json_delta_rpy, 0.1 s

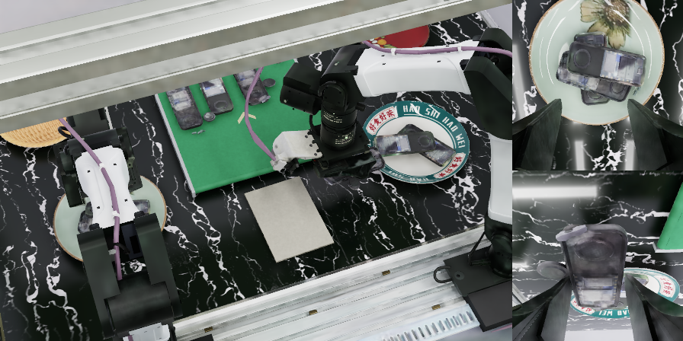R 242 -123 79, 3 -3 -100, 100 2 3, 46. L 291 308 127, 55 1 -83, 1 -100 0, 64. Camera -522 323 1198, 57 -20 -80, -33 -94 0

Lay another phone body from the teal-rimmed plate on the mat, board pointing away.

{"right": {"position": {"x": -2.7, "y": 12.0, "z": -2.7}, "rotation": {"roll": -0.3, "pitch": 0.4, "yaw": 10.5}, "grip": 0.01}}
